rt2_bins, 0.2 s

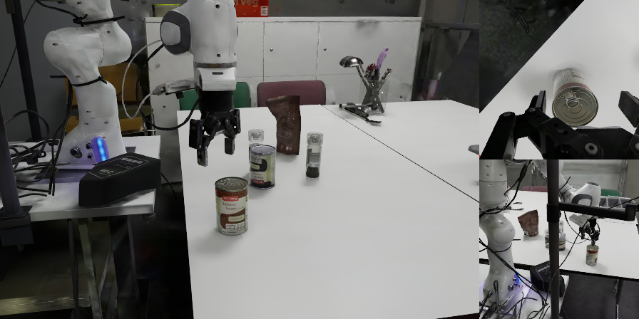R 315 -385 158, -1 0 -100, 70 71 0, 87. Camera 246 -1190 465, 14 92 -36, 99 -15 -1

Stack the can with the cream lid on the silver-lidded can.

0 131 124 110 128 128 128 0
